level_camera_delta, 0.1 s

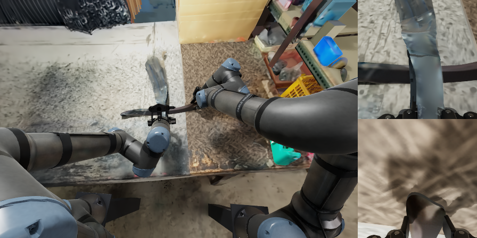R 89 742 468, -48 87 -14, 27 0 -96, 46. L -85 688 355, -6 75 65, 100 1 9, 23. Camera 761, 0 89 45, 100 0 0

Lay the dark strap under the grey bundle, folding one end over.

R500500502500500500459 L498523494500500500477
